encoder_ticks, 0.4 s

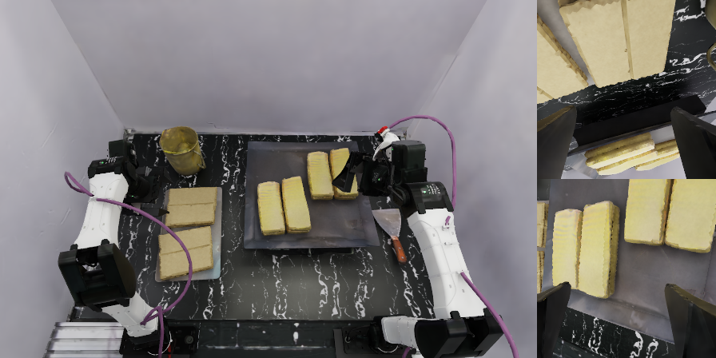R joints 5 80 86 -49 -18 15, 354 -209 288, 67 37 -64, 14 -92 -38, 88. L joints 11 100 91 -67 8 -77, 370 318 164, 27 -10 -96, 96 -2 27, 88. Camera -82 31 985, 53 -2 -85, 0 -100 3
2110,2959,3027,1493,1839,2222,88,2176,3189,3080,1286,2135,1175,88

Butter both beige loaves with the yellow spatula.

2110,2959,3027,1493,1839,2222,88,2174,3205,3152,1315,2036,1246,88
